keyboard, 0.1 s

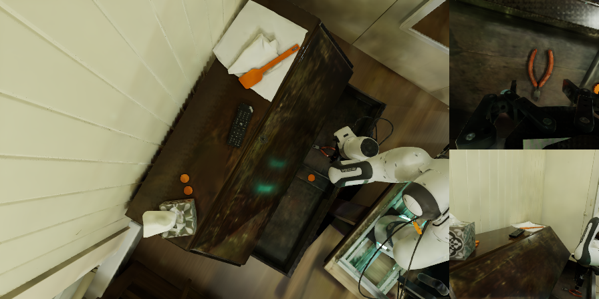R 488 1719 83, -11 99 4, -29 1 -96, 75. Camera 1672, 0 100 5, 100 0 0

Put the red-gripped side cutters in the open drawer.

> r16 x1
